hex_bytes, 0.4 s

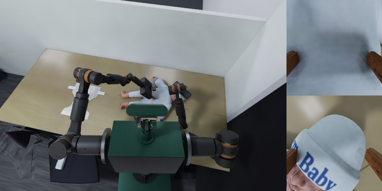R 298 1020 605, 21 89 39, 68 16 -72, 72. L 83 1040 602, 61 79 -4, 0 -5 -100, 72. Camera 1141, 0 87 49, 100 0 0

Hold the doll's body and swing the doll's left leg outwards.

8047CA76A7DA7ED78D0007B883275280177D7E88C3
